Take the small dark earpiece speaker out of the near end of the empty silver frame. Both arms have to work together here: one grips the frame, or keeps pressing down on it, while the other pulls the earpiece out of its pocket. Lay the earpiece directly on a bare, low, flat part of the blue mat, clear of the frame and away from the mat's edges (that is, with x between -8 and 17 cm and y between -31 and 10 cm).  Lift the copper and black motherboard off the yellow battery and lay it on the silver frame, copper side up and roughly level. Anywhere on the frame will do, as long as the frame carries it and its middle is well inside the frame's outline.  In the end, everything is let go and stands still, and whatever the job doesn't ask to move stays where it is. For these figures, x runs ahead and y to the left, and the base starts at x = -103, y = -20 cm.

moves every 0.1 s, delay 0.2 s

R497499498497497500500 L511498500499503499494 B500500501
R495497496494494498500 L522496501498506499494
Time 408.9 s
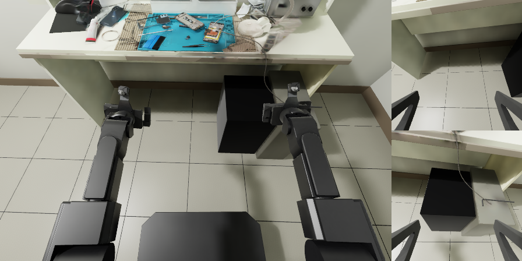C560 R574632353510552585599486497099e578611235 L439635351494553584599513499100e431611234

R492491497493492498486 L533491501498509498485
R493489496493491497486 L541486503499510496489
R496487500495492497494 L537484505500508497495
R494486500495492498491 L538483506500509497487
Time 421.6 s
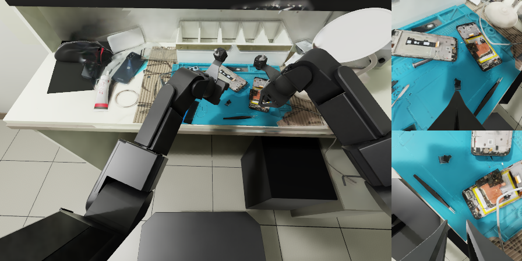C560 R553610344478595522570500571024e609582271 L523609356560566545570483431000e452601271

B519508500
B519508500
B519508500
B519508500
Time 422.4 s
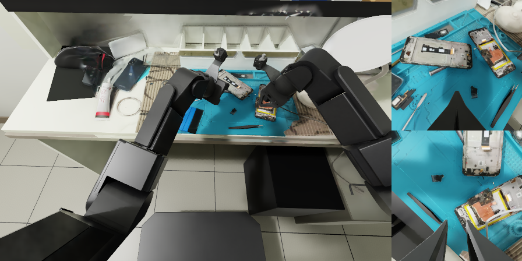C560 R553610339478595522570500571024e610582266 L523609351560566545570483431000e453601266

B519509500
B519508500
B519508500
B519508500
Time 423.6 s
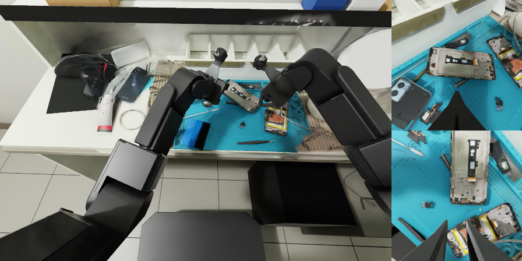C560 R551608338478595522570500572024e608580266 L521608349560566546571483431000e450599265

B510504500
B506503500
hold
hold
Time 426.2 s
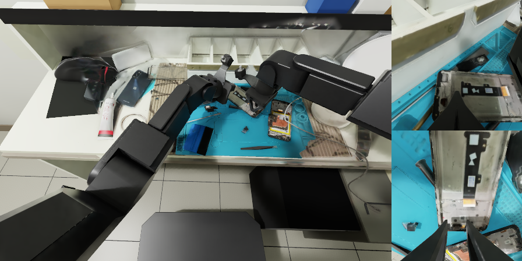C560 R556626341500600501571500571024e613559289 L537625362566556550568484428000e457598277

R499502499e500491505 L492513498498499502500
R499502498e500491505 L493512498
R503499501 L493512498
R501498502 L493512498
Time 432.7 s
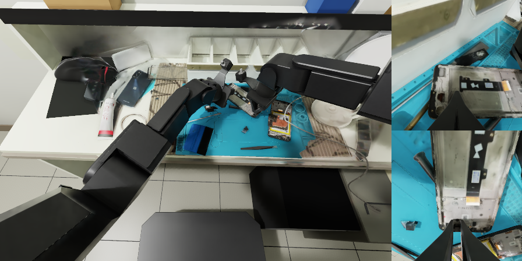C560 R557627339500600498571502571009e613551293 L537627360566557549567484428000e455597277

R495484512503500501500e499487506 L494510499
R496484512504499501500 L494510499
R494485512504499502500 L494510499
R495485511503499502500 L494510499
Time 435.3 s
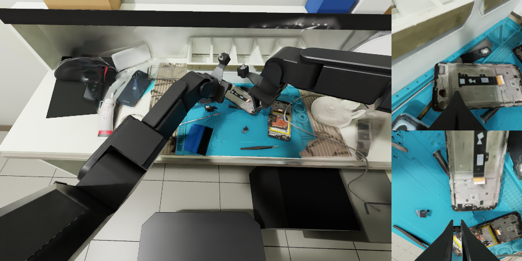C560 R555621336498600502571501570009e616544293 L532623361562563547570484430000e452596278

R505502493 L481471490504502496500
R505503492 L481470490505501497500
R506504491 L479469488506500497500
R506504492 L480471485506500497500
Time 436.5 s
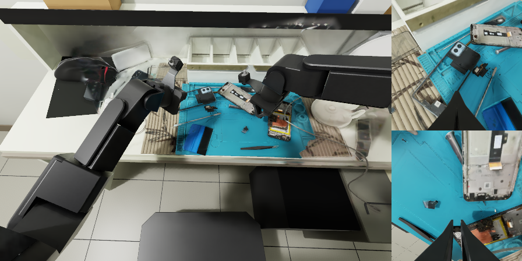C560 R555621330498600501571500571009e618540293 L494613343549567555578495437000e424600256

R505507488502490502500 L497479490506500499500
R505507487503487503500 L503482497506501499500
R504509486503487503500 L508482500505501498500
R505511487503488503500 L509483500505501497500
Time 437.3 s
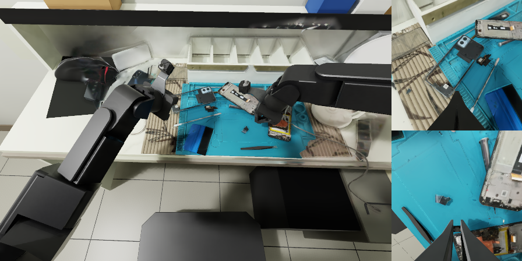C560 R554622325486599508550500586009e623540289 L489610338545567559579500439000e420600251

R506516497 L505495500
R506517497 L505497500
R507518497 L504497500
R506515498 L502499501
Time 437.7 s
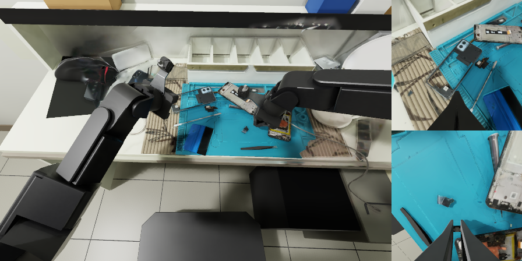C560 R554625324485599508549500587009e622541289 L490607338546565560579500439000e420601251

R505515497
R503516497
R503516497
R502513497499499498518
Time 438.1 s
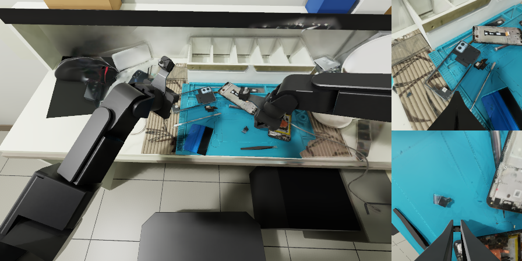C560 R555627324486599508550500587009e622542289 L490607338547564560579500439000e421601251

R502510498499499498518
R502509498499499498511
R502509498
R502509498
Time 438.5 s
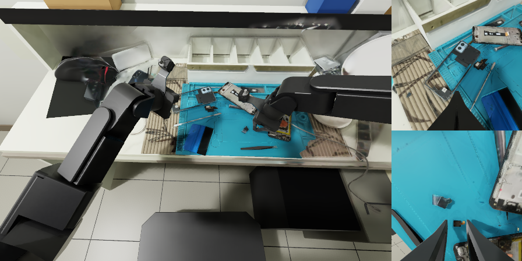C560 R555629324486599508550500587025e622543289 L491607338547564561579500439000e421601251

R502507497
R501504498
R501502500
hold
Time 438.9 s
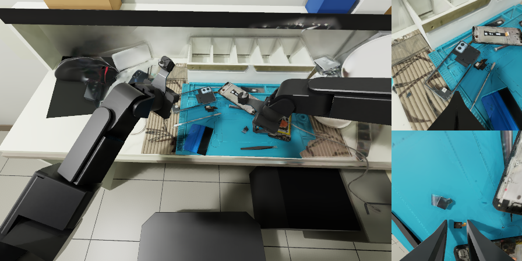C560 R555630324487599507549500587025e621543289 L491607338547564561579500439000e421601251

hold
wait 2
R500497503
R500493507
R500485508500501501507
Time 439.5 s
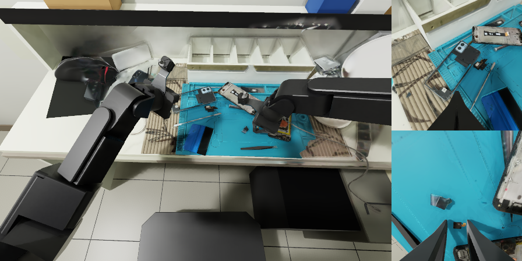C560 R555631324487599507549500587025e621543289 L491607338547564560579500439000e421601251

R500476509501501501507
R507477511502497502516
R511482511502493504513
R523491513502494502522
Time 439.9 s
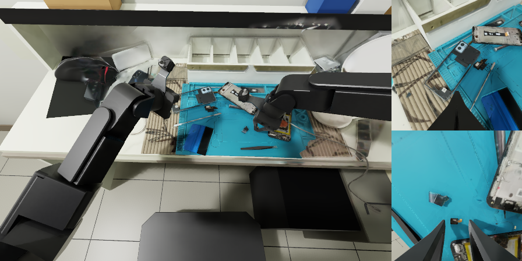C560 R555628325488599506547501588034e622542289 L491607338547564560579500439000e421601251

R528495517503496501516
R526496516503498500508
R522497512501498500500
R516497508
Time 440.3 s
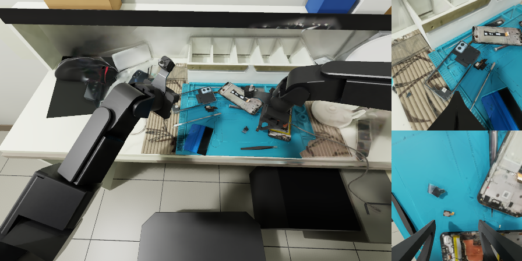C560 R559625327482598505535502594057e624538288 L491607338547564560579500439000e421601251

R516496509502501499511
R514496508502499500511
R516496509502499500507
R517496509502500500500
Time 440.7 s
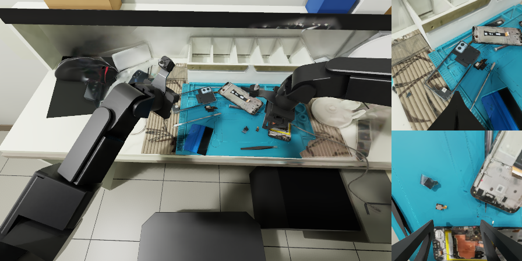C560 R562625329481598504530502595064e624537288 L491607338547564560579500439000e421601251

R517496508502500500500
R516496508
R512496507
R509495505
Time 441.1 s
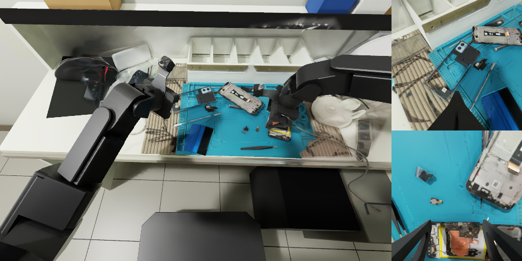C560 R565626330480598504527501596068e625536288 L491607338547564560579500439000e421601251

R508495504
R508495504
R507495504
R506497502
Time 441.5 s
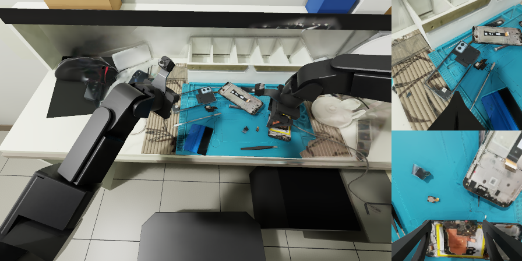C560 R566625331480598505527501596068e625536288 L491607338547564560579500439000e421601251

R502499501
hold
hold
hold
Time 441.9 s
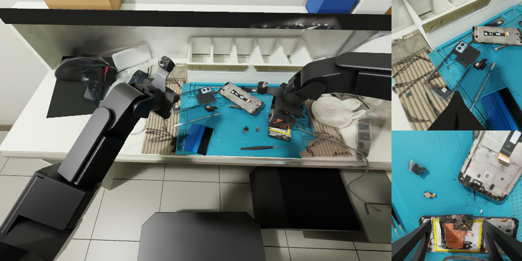C560 R568625332481598506528500596068e626535287 L491607338547564560579500439000e421601251

R502504500
R504509500
R505509499
R505511497
R504513495498501499500
R505513495
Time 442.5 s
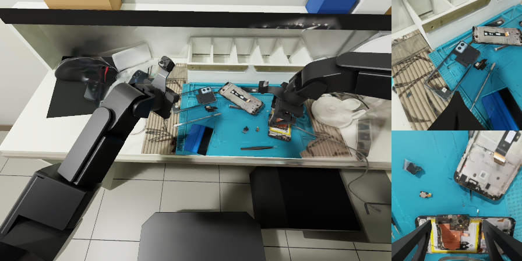C560 R568625333480598507528499596068e626535287 L491607338547564560579500439000e421601251

R502511494
R500510494
R499511491
R499511491
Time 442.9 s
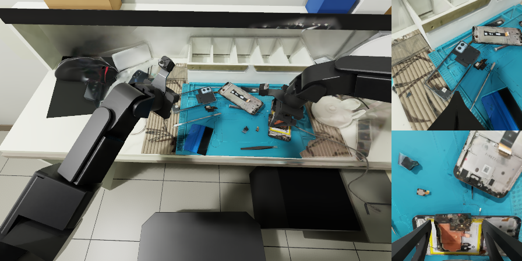C560 R570627332481598506529499596068e626536287 L491607338547564560579500439000e421601251

R499508492
R499506493
R499505494
R499505494
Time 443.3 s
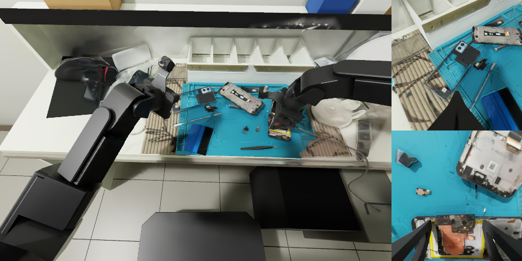C560 R570629331481598506529499596068e626537287 L491607338547564560579500439000e421601251

R499505494
R499505494
R499504494
R499504494
R499504495
R498504495
R499504495
R498504496
R499504496
R499504496
R499504496
R499504496
R499504496
R499504496
R499504496499500500495
R499504496499500500495
R498504495499499500492
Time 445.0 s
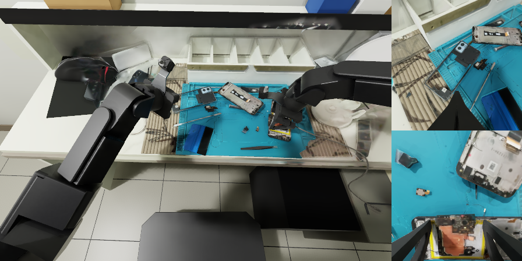C560 R570629331481598507530499595068e626537286 L491607338547564560579500439000e421601251

R498504495499499500492
R498504495499499500492
R498504494499499501492
R498503494498499501492
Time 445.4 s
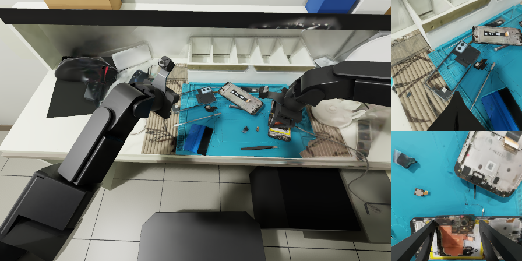C560 R570629332481598508530498595058e626537286 L491607338547564560579500439000e421601251

R499504494498499500492
R499504495499499499492
R498504495499499500495
R498503495498499500495
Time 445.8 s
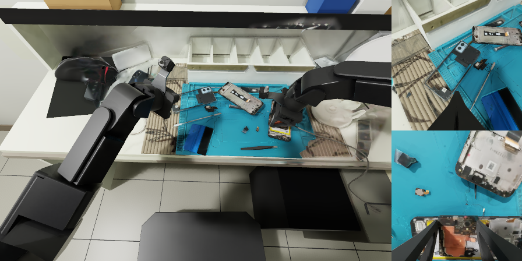C560 R570629332480598508530499595050e626537286 L491607338547564560579500439000e421601251

R499502497498499500506
R498500500
R499499503
R500497506
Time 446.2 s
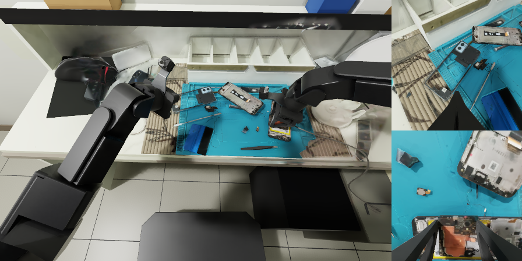C560 R570629331480598507529499596050e626537286 L491607338547564560579500439000e421601251

R499494507
R498490509
R496486510
R493482511
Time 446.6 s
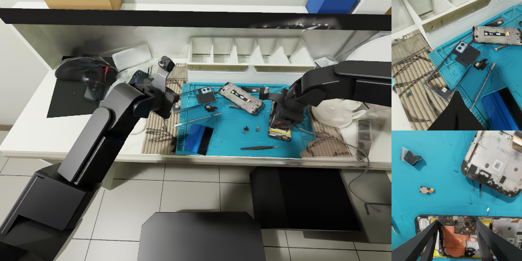C560 R570629330481598505528501596050e626537286 L491607338547564560579500439000e421601251

R493483513503501501500
R494485514504501501500
R496487513503501501500
R495487513503501501500
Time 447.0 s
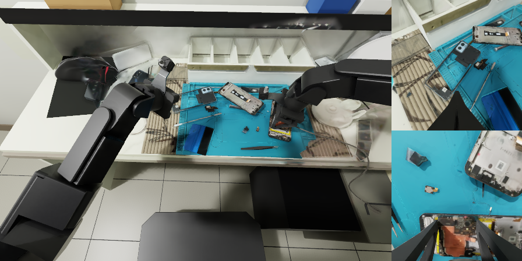C560 R570628329482598503529502596050e626537286 L491607338547564560579500439000e421601251

R496488514503501501500
R495488513503501502500
R496491511503501501500
R497495506
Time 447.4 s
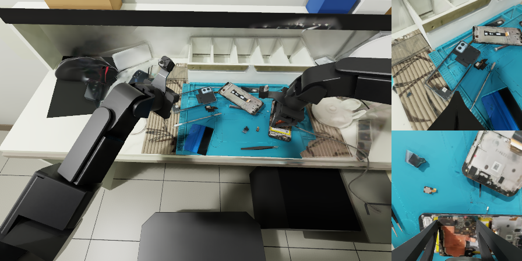C560 R570627330482598504529502596050e626536286 L491607338547564560579500439000e421601251

R497497504
R497497504
R497498502
R499499502
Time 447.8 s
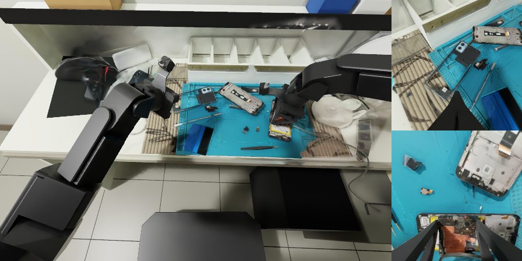C560 R569626332482598505530500595050e626535286 L491607338547564560579500439000e421601251

hold
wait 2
R493499504
R486498508
R481498512
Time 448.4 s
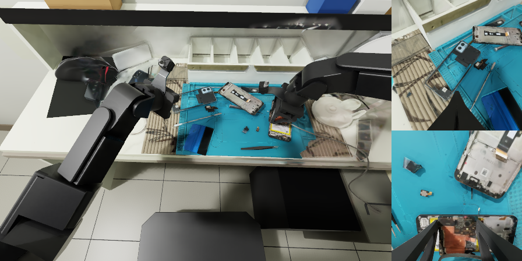C560 R569625332481598506530500595050e625535287 L491607338547564560579500439000e421601251

R484499514
R488499514
R489499515500504500500
R487499519501509500500
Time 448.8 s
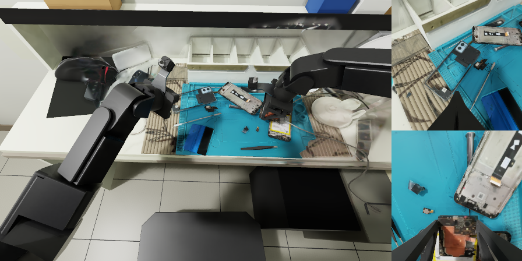C560 R561624336480598505528500596050e621536291 L491607338547564560579500439000e421601251

R485499522501512500500
R480499523501514501500
R478501526501516501500
R487503515500510501500
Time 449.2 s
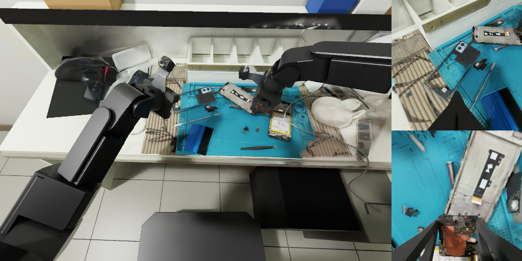C560 R554622344480598510541499591050e616537295 L491607338547564560579500439000e421601251

R489506512499510501500e489515504
R491507514499513501500e489516504
R487506512499510502500
R488505509499508501500
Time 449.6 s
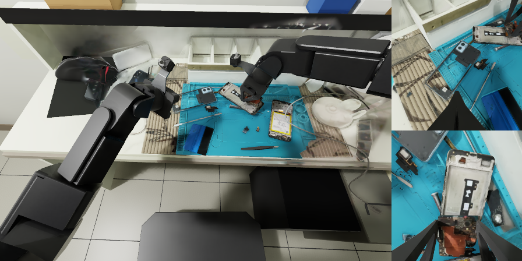C560 R548620351481597514555499584050e611540298 L491607338547564560579500439000e421601251

R494507510500509500500
R499509505499506499500
R498512502
R498512503
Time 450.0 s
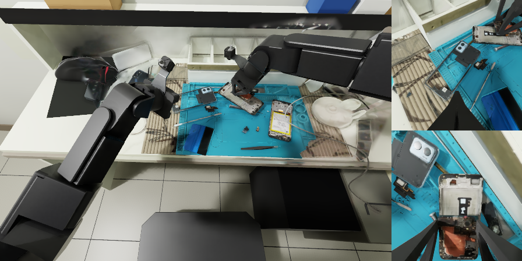C560 R542620357481597518566499575050e605543301 L491607338547564560579500439000e421601251

R499513503
R500514501
R502515500
R503515499
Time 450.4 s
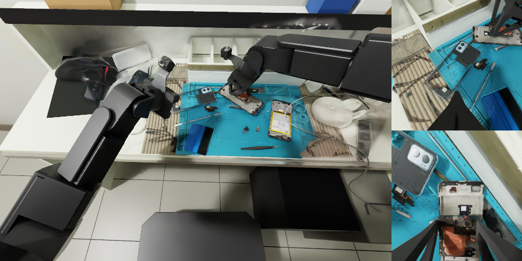C560 R540621358481597518566499575050e603544302 L491607338547564560579500439000e421601251

R503514498
R504515498
R505513497
R505511497
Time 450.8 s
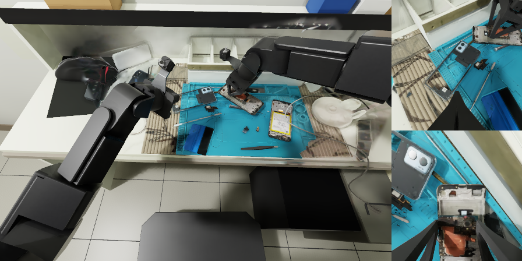C560 R539623359481597517567500574050e601545303 L491607338547564560579500439000e421601251

R505509497
R505509497
R504509497
R504509497
R504508497
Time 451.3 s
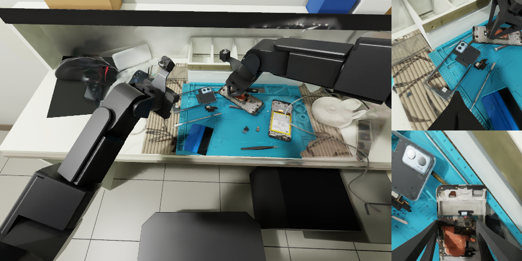C560 R539624359481597517567500574050e601545303 L491607338547564560579500439000e421601251

R503505498
R502502500
hold
hold
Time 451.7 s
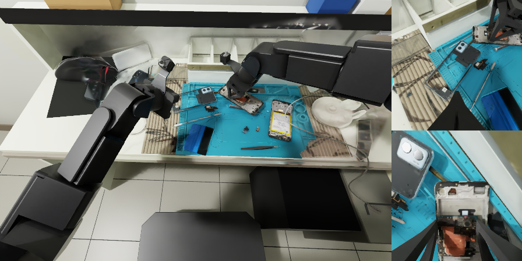C560 R540626358481597516567500574050e601546303 L491607338547564560579500439000e421601251

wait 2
R500501500500500500514
R500501500500500500513
R500501500500500500508
hold
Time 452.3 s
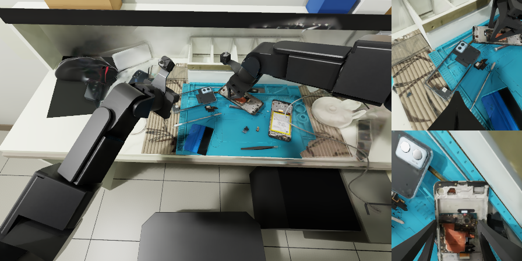C560 R540626358482597516567500574058e601546303 L491607338547564560579500439000e421601251

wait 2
R500496501
R500491502
R499483502
R499476501
R500469496
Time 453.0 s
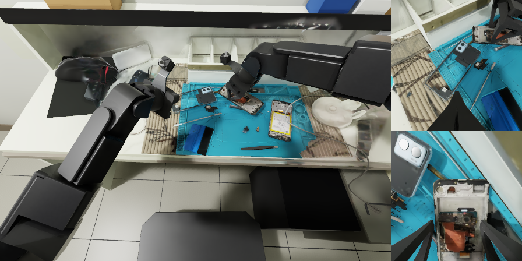C560 R540626358483597515567500574062e601546303 L491607338547564560579500439000e421601251

R505468491501501503500
R513470482
R516470475
R514473474
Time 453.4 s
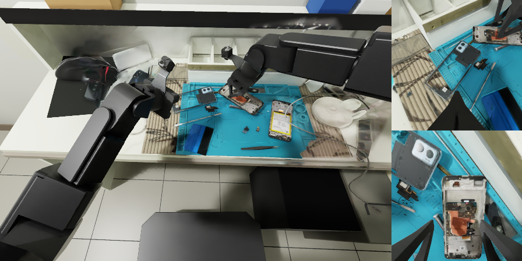C560 R541618355483597516567500574062e605542301 L491607338547564560579500439000e421601251

R511474478e527494481
R503481487e516498488
R499489495
R500497497
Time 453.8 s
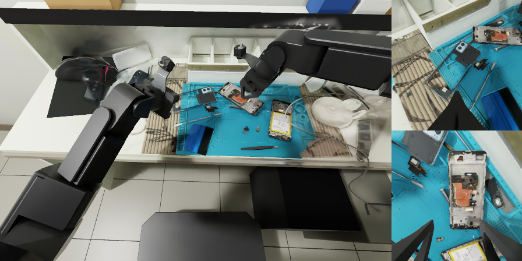C560 R547611347482597516567500574062e615539295 L491607338547564560579500439000e421601251

R500497499
R501496499
R501497499
R501497500
R502498500
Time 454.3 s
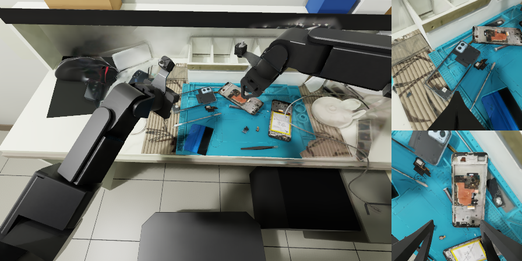C560 R547610346481597516567501574062e616539294 L491607338547564560579500439000e421601251

hold
hold
hold
hold
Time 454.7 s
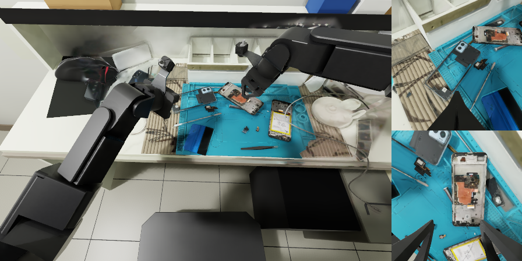C560 R547609346481597516567501574062e617539294 L491607338547564560579500439000e421601251

hold
hold
hold
hold
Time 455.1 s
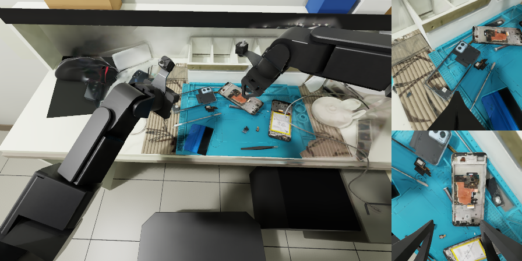C560 R547609346481597516567501574062e617539294 L491607338547564560579500439000e421601251

hold
hold
hold
hold
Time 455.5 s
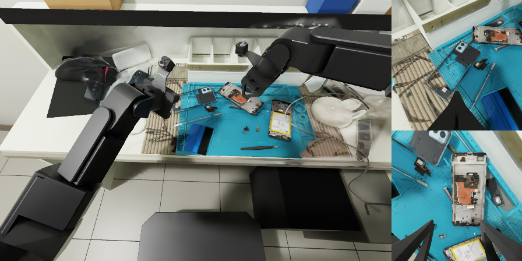C560 R547609346481597516567501574062e617539294 L491607338547564560579500439000e421601251

hold
hold
hold
hold
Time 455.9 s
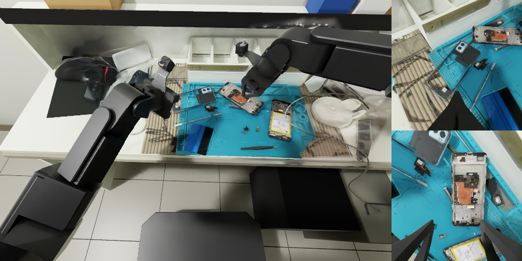C560 R547609346481597516567501574062e617539294 L491607338547564560579500439000e421601251

done
